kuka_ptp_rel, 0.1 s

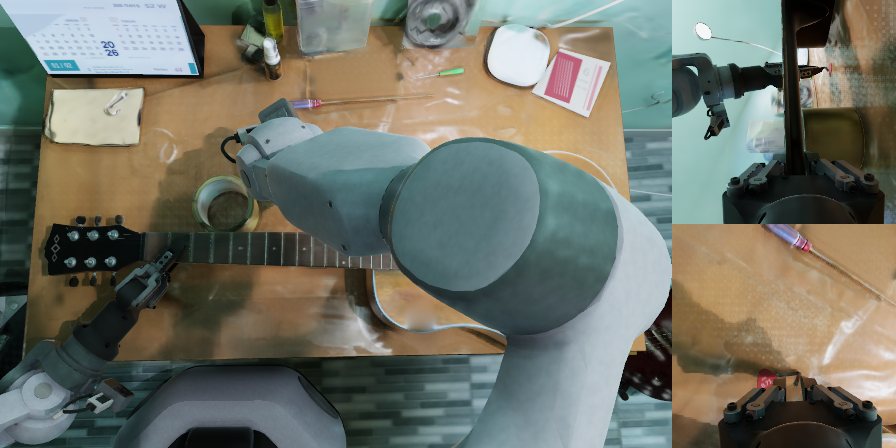R joints 33 72 -118 80 135 -34 32, 520 -249 26, 17 -32 -93, 46 -81 36, 16. L joints 45 -49 52 -86 45 21 -44, 413 -4 90, 77 -64 -1, -1 1 -100, 20. Camera 299 -193 869, 18 -4 -98, -1 -100 4

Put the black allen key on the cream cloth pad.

R: PTP_REL {A1 0.01, A2 -0.13, A3 0.03, A4 0.16, A5 0.12, A6 0.27, A7 0.02}
R: GRIP(0.0)
L: GRIP(0.0)
